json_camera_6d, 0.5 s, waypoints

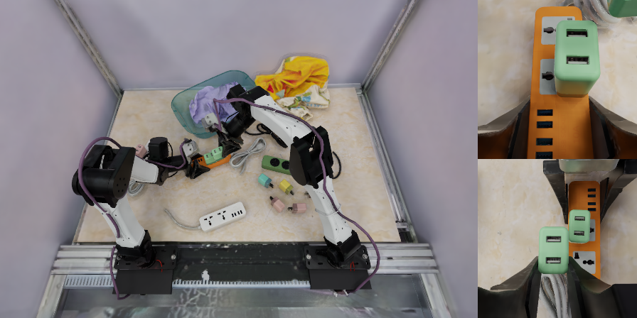R -60 -27 864, -68 64 37, -42 -75 52, 26. L -133 17 959, 87 -17 46, 40 79 -46, 49. Camera 857, -3 -49 -87
{"right": {"position": [-0.060, -0.027, 0.864], "rotation": [-0.604, -0.197, -0.772, -0.419, -0.745, 0.518], "gripper": 0.026}, "left": {"position": [-0.133, 0.017, 0.959], "rotation": [0.286, -0.583, -0.761, 0.397, 0.794, -0.459], "gripper": 0.049}}

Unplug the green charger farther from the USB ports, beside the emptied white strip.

{"right": {"position": [-0.087, 0.095, 0.846], "rotation": [-0.779, 0.350, -0.520, -0.588, -0.696, 0.413], "gripper": 0.000}, "left": {"position": [-0.133, 0.017, 0.959], "rotation": [0.286, -0.583, -0.761, 0.397, 0.794, -0.459], "gripper": 0.008}}
